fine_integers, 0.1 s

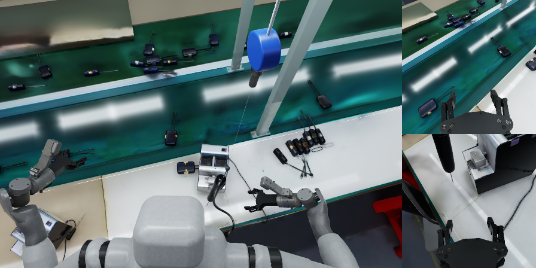R 266 -272 92, 11 79 -60, 94 -28 -20, 72. L 367 446 287, 77 -27 -58, -36 -93 -3, 72. Camera -35 -43 1296, 46 0 -89, 4 -100 2
26643,-27156,9169,-19364,-13067,-7733,7240,36715,44627,28726,26315,-5073,13604,7240

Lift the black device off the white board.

17746,-25224,8145,-17801,-12458,-5711,7240,36715,44627,28726,26315,-5073,13604,7240
